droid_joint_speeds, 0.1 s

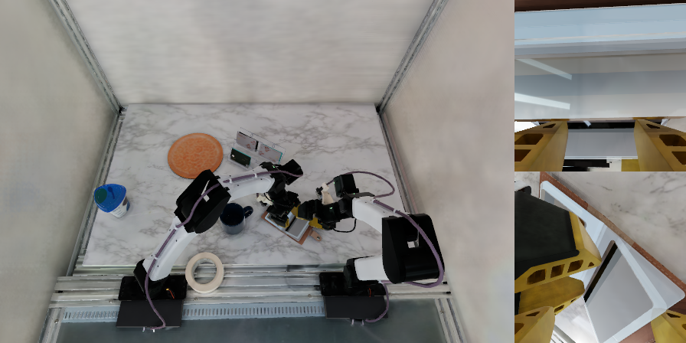R joints 7 80 29 -27 -40 19, 208 -175 40, 11 65 -75, -12 -74 -66, 63. L joints -53 135 102 -48 28 -107, 219 -132 15, -30 -39 -87, 78 -62 1, 43. Camera -160 16 970, 51 -3 -86, -2 -100 2

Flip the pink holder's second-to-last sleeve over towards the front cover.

[0.05, -0.05, 0.01, -0.02, 0.01, 0.06, 0.31, 0.00, 0.00, 0.00, 0.00, 0.00, 0.00, 0.54]
